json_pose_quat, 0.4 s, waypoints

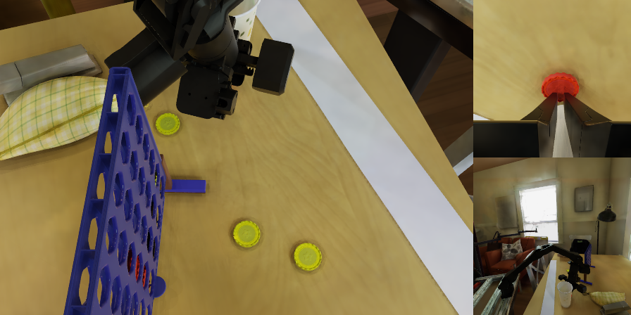R 393 -87 18, -32 -21 -92, 53 -85 1, 6. Camera 645 225 532, -30 -34 -89, -75 67 0
{"arm": {"position": [0.393, -0.087, 0.018], "rotation": [0.057, 0.942, 0.272, -0.185], "gripper": 0.006}}

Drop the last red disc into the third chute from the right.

{"arm": {"position": [0.424, -0.031, 0.016], "rotation": [-0.008, 0.959, 0.282, 0.033]}}
